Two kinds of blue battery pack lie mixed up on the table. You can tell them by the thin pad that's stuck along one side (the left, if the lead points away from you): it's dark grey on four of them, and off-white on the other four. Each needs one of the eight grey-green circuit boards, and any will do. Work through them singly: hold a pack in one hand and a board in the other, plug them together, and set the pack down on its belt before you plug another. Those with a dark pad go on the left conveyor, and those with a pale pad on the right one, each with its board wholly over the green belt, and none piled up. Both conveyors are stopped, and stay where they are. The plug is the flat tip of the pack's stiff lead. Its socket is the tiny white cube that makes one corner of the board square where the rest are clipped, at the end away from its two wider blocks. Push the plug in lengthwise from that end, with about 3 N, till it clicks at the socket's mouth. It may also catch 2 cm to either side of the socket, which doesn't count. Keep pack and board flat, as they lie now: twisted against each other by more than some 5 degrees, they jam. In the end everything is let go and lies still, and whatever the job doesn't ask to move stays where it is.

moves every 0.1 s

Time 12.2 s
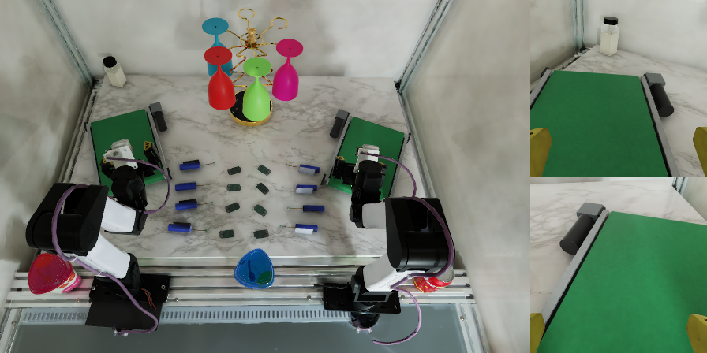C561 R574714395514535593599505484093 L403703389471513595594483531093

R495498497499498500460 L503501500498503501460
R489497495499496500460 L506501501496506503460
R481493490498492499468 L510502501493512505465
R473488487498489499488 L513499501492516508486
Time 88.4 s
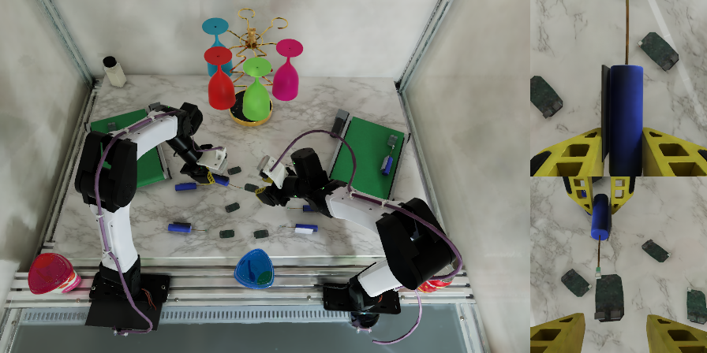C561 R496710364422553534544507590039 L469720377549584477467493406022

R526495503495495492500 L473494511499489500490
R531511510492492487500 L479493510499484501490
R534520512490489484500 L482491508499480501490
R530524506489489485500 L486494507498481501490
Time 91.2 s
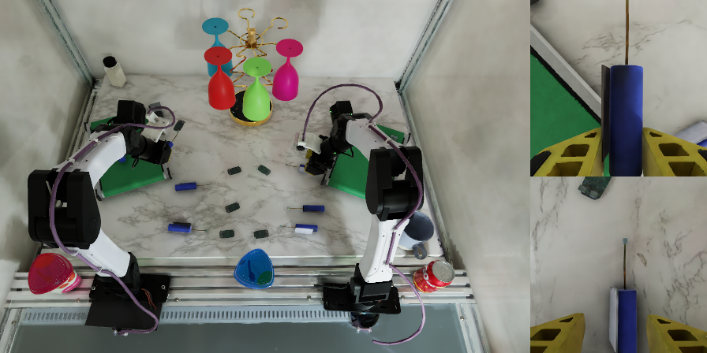C561 R532723390445583508522506597040 L424714393520590539596491472022

L464498530506465504490
L463499531506464504490
L462500532506464504490
L462500534507464504490
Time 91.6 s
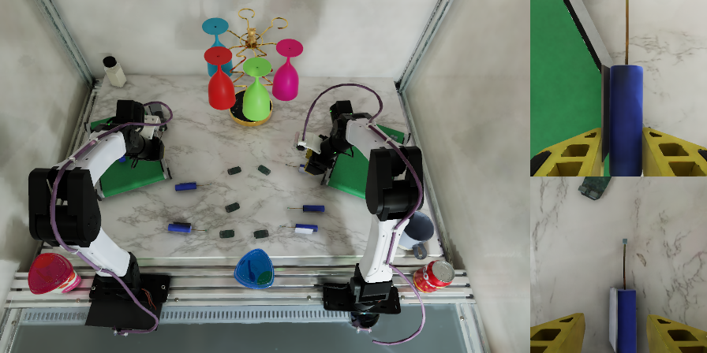C561 R532723390445583508522506597040 L417715394507591541600493499022

L462500535508464505490
L463500536509464505490
L469498533509472505490
L475502529509477505490
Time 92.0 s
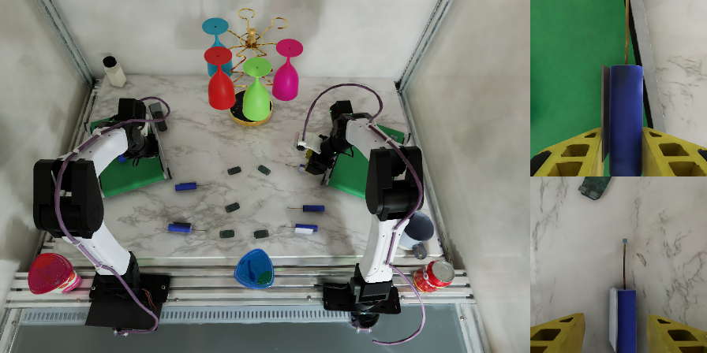C561 R532723390445583508522506597040 L411718396495591540597495524022

L480504526509482505490
L482506526508485504490
L485508523508487504490
L486508521507488504490
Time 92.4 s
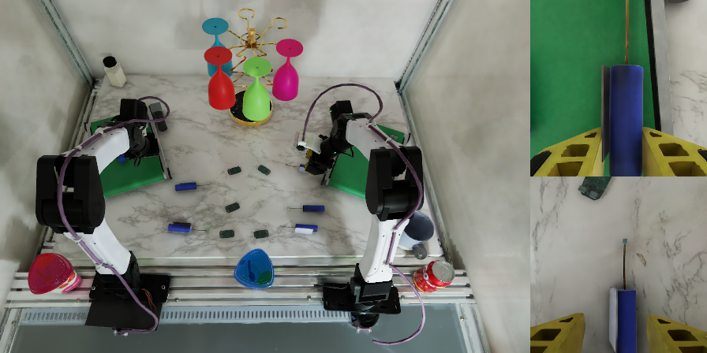C561 R532723390445583508522506597040 L410720398491591541595495532022

L487508520507489505490
L487511518506490505490
L488513516506490505490
L488511514505491504490
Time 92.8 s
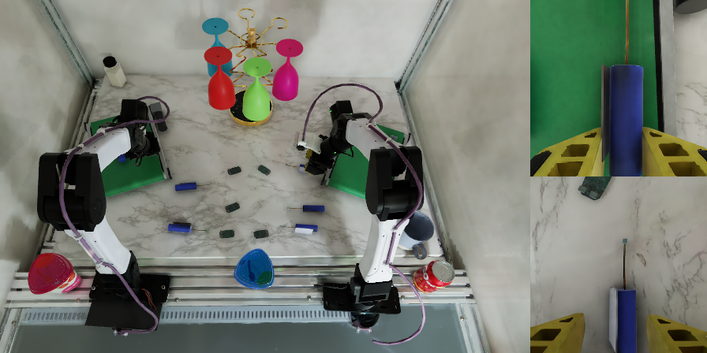C561 R532723390445583508522506597040 L409721399489590542593495536022

L488509513505492504490
L489507514505493504490
L489507513505493504490
L489507513504493504490
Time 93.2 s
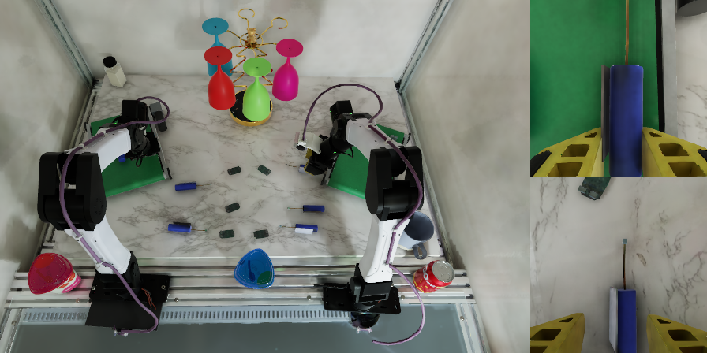C561 R532723390445583508522506597040 L408721400488590543593495537022

L489507512504493505490
L491505511504494504490
L493500509504496503490
L496497507504498502490
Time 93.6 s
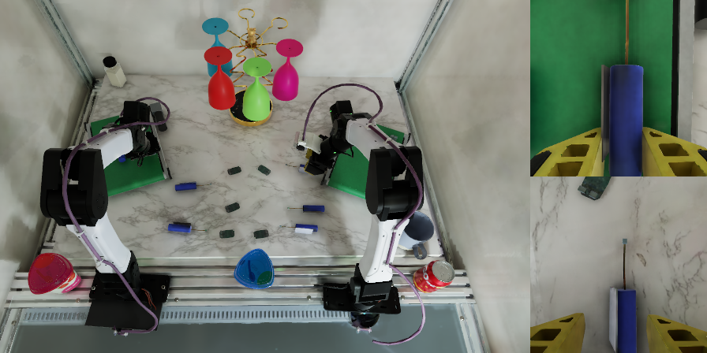C561 R532723390445583508522506597040 L406723402483588544591497542022

L498499504
hold
hold
L501502499
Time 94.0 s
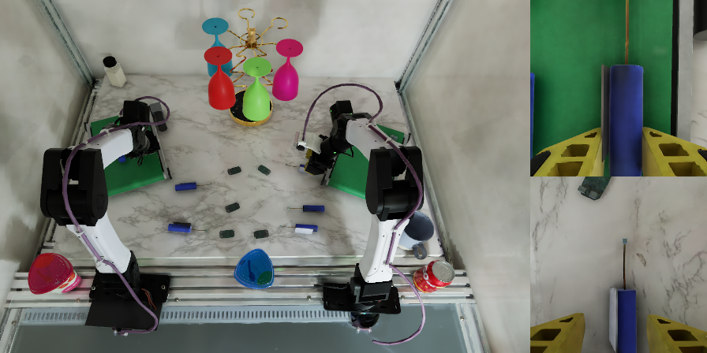C561 R532723390445583508522506597040 L406723403482587546591497542022

L501502498
L501501498
hold
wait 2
R502502501501499500500 L501500500499500500514
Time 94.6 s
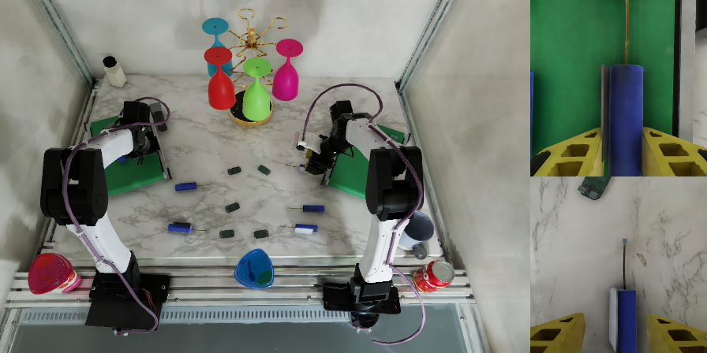C561 R532723390445583508522506597040 L406723402482587545591497542022

R504505503 L501500500499500500513
R506507505 L500499500500500500512
R507509506
R504514506 L501488500
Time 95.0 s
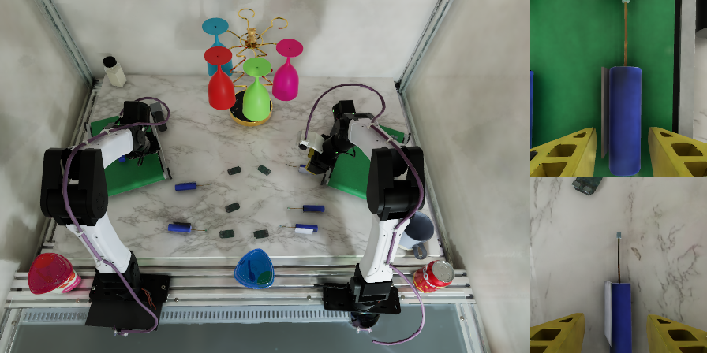C561 R534723391446583509524505597040 L406723402482587545591497542034

R502518506501498500500 L500476500
R500520504 L500462500
R499520502 L500448502
R500521499 L501441500
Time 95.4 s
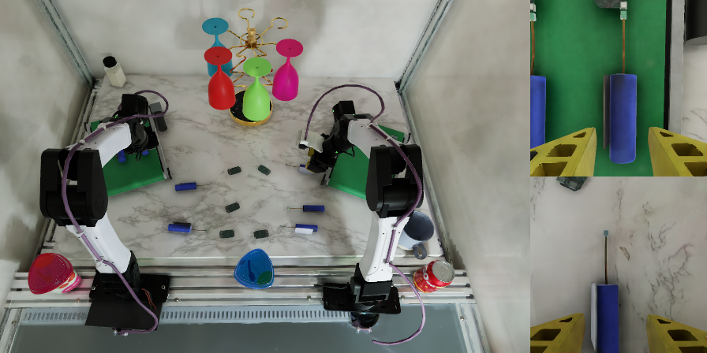C561 R534725394445583512524502597040 L406716404482588544591498542034

R500525495498497500500 L507454496502504499508
R500528492497497500500 L513470491502508499508
R500528490496498500500 L524485487502515498500
R501527490496498500500 L534490487504522497500
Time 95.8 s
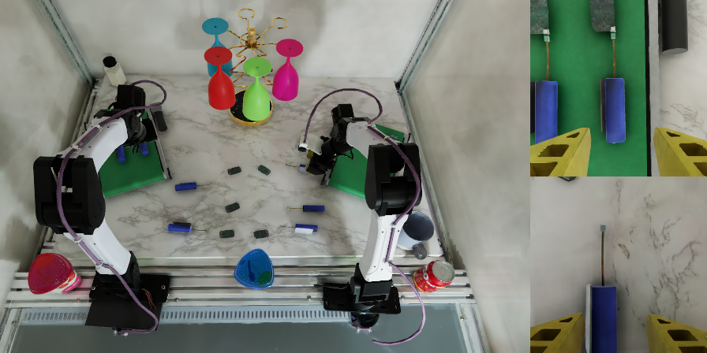C561 R534729394445583511523502597040 L408709403485587547593496537041

R501528487494498500500 L541492487506527496500
R502530485492498499500 L544489492509529495500
R502533481491498499500 L546486497511531495500
R502533480490498499500 L548485498512531495500
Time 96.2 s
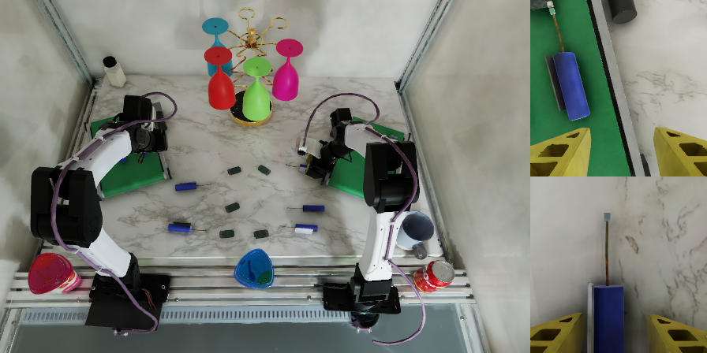C561 R534733392446584508523506597040 L419710399499586551599493514041

R502527482492498499460 L548486498513532495500
R502524484493498499460 L548486497513532494500
R501517486494498499479 L547488496514532494500
R501511489496498499479 L547488497514532494500
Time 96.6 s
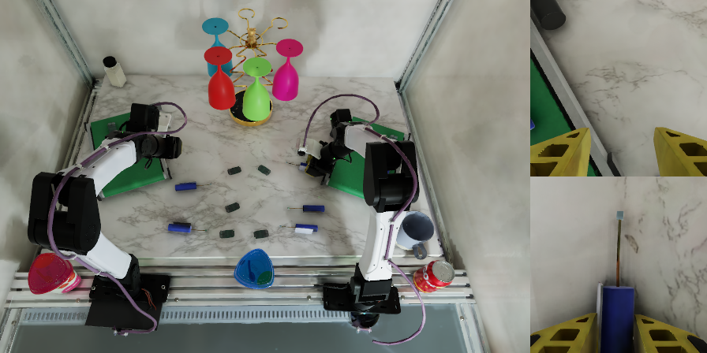C561 R534734393445583509523505597022 L431712398517582554598489486041

R500497492498498500479 L546490496514532494500
R500482494500498500490 L545490497514531494500
R500479495 L535489498513525494500
R500470495 L536490498512526494500
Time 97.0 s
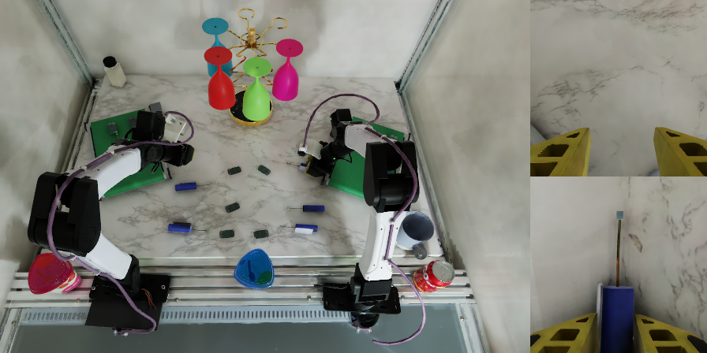C561 R534733392446584507523507597022 L441713397533578554592487462041

R500460497 L539493496512528494500
R499459497 L544497494512531494500
R500463496 L547503491511533494500
R500475493 L546506490511533494500
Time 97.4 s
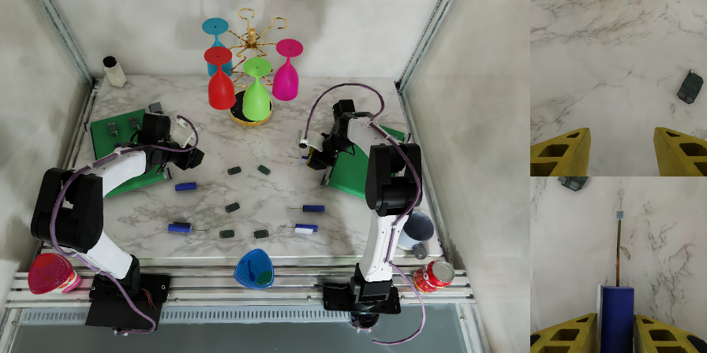C561 R534724393445583509523505597022 L452714397549572549579488440041

R500484492 L546505490511533493500
R500488492 L546504489512534493500
R500488494 L546503489512533493500
R500488496 L535498491510526494500
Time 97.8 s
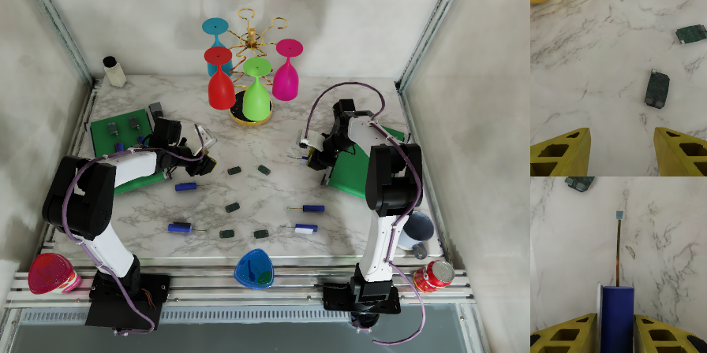C561 R534724392445583507523507597022 L463719394563568538560489421041

R500488497 L530498493509520494500
R500489498 L526498496508516494500
R499491499 L526501497507514494500
R499496499 L524502496506512495500
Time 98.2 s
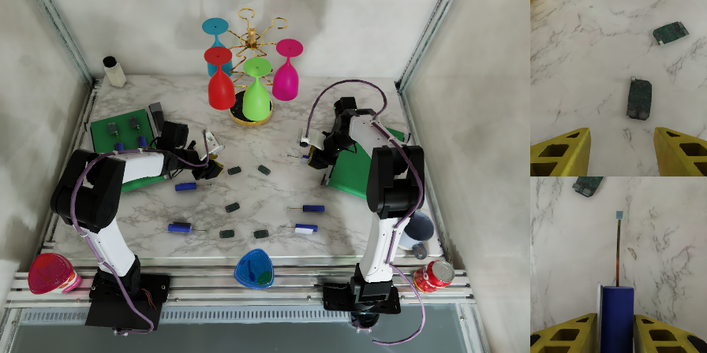C561 R534720392445583508522505597022 L469722393568566533550491414041

L521500497506510495500
L518498497505509495500
L516499497504509495500
L515501495503508495500
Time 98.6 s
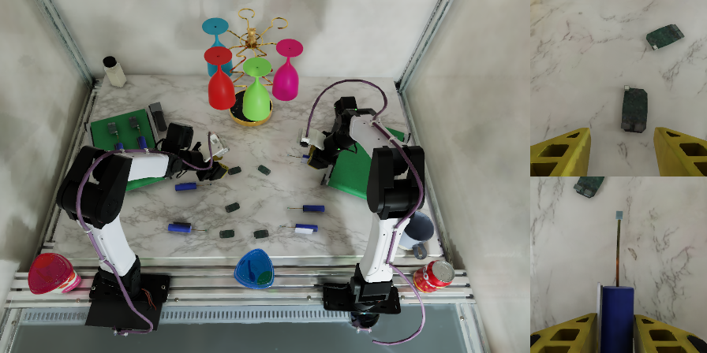C561 R534720391445583508522505597022 L472724393570564532547493412041

L515501495503508495500
L515500495504508496500
L513498494503508496500
L510497494502507496500
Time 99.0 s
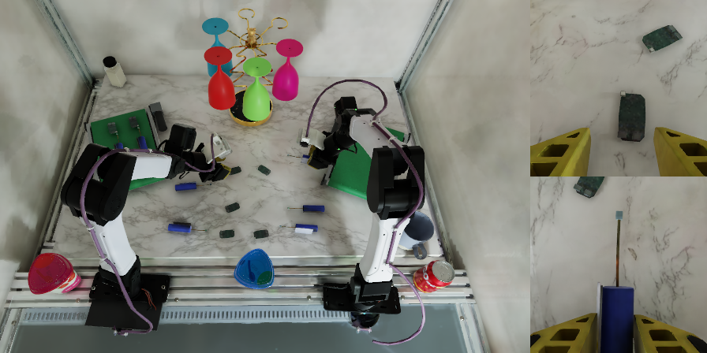C561 R534720391445583508522505597022 L474725393571563531545494411041

L509497494502506496500
L508497495502506496500
L508497494502506496500
L508498494501506497500
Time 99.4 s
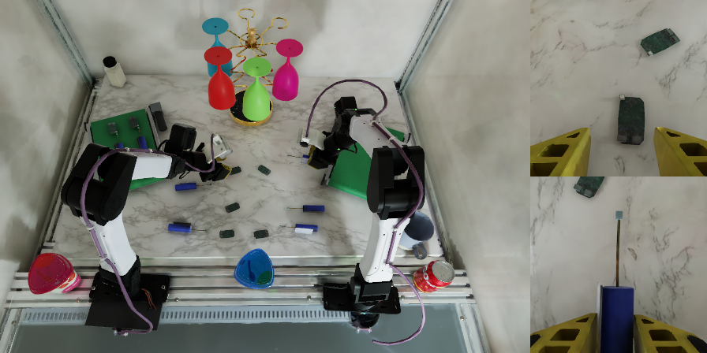C561 R534720391445583508522505597022 L475724394572562531543495410041

L506498494501505497500
L504499495500503498500
L502500497
L501501498
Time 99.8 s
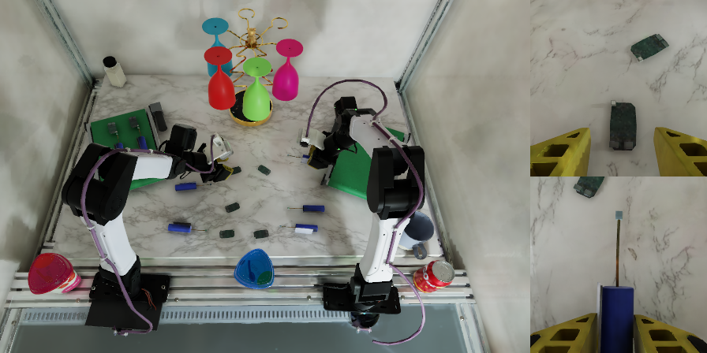C561 R534720391445583508522505597022 L477724392575560528540494408041

hold
hold
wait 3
L502506503501501500500
L504511505502502500500
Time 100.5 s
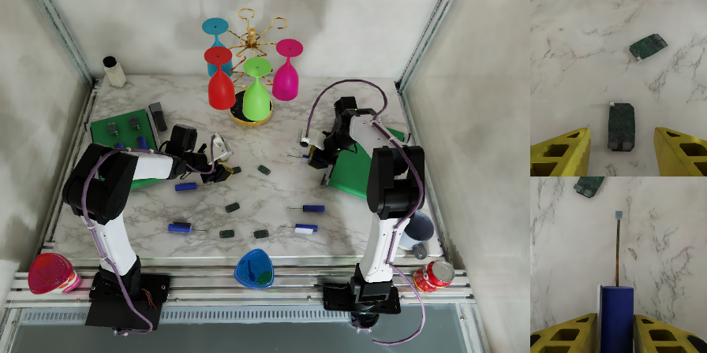C561 R534720391445583508522505597022 L477725392575560528539494408041

L504516505502503500500
L504516505502503499500
L504512505503502499500
L503510504502501499500
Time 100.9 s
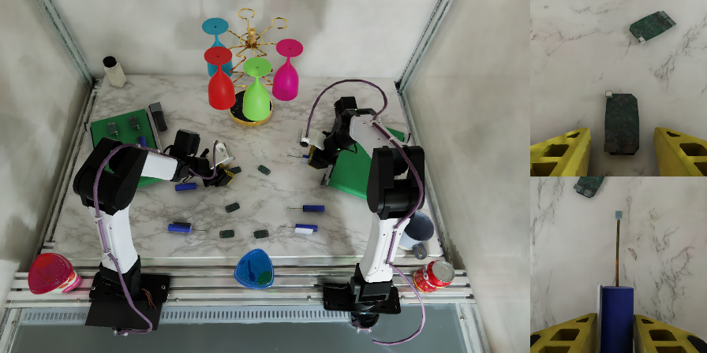C561 R534720391445583508522505597022 L478732392575561526538493408041

L500509501500500500500
L498513496497500502500
L495518492495499503500
L494522489493499504500
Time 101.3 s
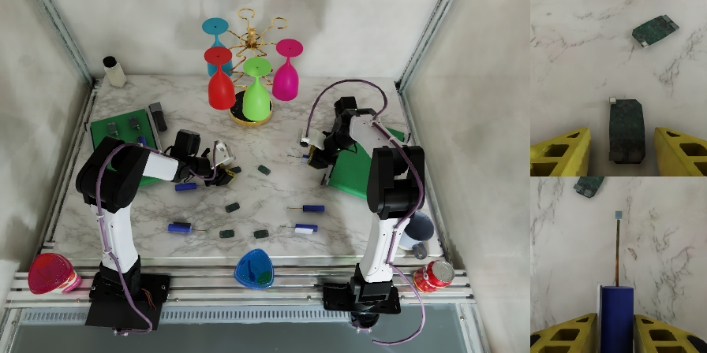C561 R534720391445583508522505597022 L478732394576559527536495407041

L492526487491498506500
L490531485489498507500
L488535483487497508500
L486539481486497509500
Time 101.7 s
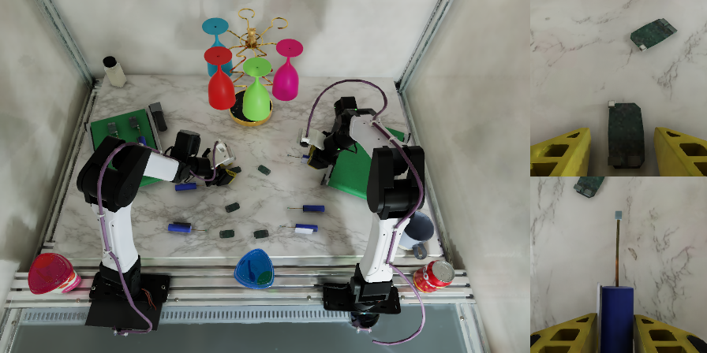C561 R534720391445583508522505597022 L479732394578557526535495407041

L485539481486496510460
L485539481486496510460
R500500497499498500490 L488525488490496509478
R500500493499495500490 L491512494494497506478
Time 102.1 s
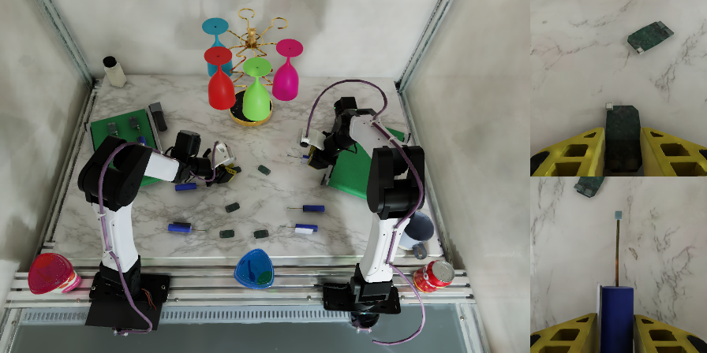C561 R534720391445583508521505598022 L480732393578556526534495406023

R500501488499492500490 L493498496496498505478
R500501481497488501490 L494485498498499504490
R500501475496486501490 L494471499498499504490
R499500472495485501490 L494457500498498504490
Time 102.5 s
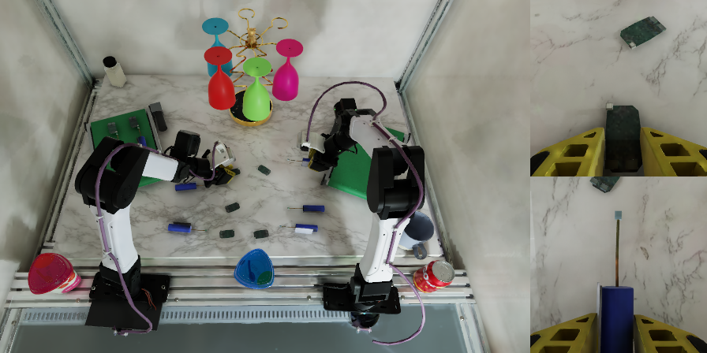C561 R535721388446584503512504599022 L479731391577559523534492406023

R499500476495488502490 L496456505500498503490
R499499476495488502490 L506457497502499502490
R498498475494487503490 L514466485
R498498475494488503490 L517473479
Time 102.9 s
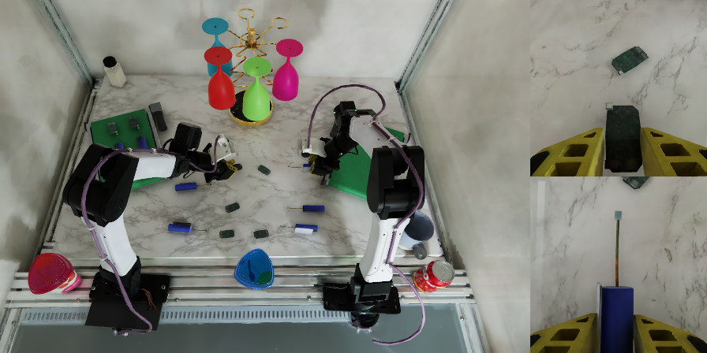C561 R535721383446584496501505600022 L483721389577559522532495405023

R498498474494488503490 L518480472500499501490
R498498474494488503490 L515487470499497501490
R497499473493488503490 L514490470499496501490
R495498472493488503490 L518487472501496500490
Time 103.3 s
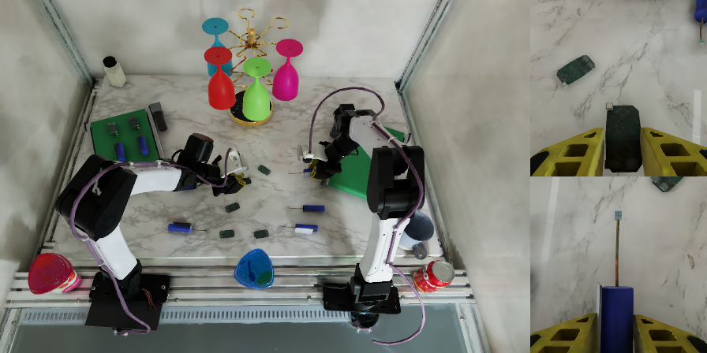C561 R536721379447584490491506599022 L489721376577562517528492404023

R494498472493489503490 L519483477503496499490
R494498472492489503490 L518482481504495498490
R493497475493491502490 L512483491504494498490
R488496478494493502490 L512483497504493497490
